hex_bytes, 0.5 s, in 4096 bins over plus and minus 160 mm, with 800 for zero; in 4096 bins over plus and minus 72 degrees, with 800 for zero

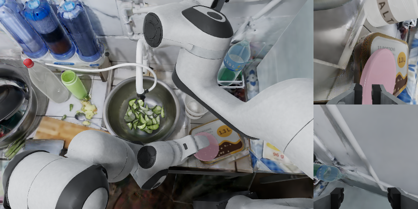R 177 502 489, 66 44 61, 27 -90 35, 60. L 144 922 181, 62 75 22, 70 -66 26, 12. Camera 1009, 0 93 38, 100 0 0

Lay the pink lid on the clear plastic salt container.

8008008008008008003C27FBAD569F800811800FFF
